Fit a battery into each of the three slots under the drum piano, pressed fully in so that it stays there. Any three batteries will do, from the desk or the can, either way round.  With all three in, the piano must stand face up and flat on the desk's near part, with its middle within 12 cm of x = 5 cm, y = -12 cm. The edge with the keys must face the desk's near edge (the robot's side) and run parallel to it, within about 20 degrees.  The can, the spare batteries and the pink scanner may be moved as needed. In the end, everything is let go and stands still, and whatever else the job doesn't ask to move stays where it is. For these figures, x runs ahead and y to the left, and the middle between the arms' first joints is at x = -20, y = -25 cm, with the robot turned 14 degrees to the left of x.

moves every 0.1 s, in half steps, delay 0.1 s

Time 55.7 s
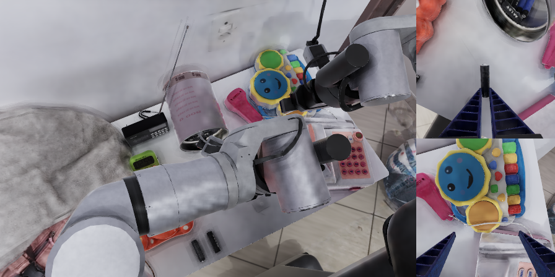C568 R555666339490595530598503522103e625597321 L515668295483596521546489588013e468582253

L482496487492508493490e474506477
L478496487491510492490e471506474
L476496486492512490490e470508468
L472494484493512489490e467508462
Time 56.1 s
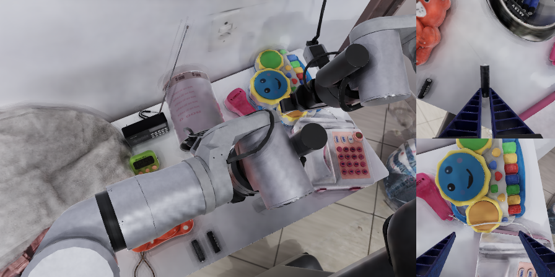C568 R555666339490595530598503522103e625597321 L510667292490598516553492584013e462583247

L471492478491516488490e464508458
L471492478492518486490e467510455
L469490477493516484490e467510450
L468488476496516484490e467510446
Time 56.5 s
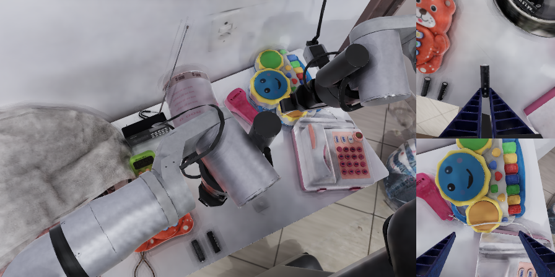C568 R555666339490595530598503522103e625597321 L505665288500599511562492578013e456584238

L468486476499518483490e470508440
L470486475499518483490e475508441
L470484475501518482490e477508440
L469484477506518482490e481506435
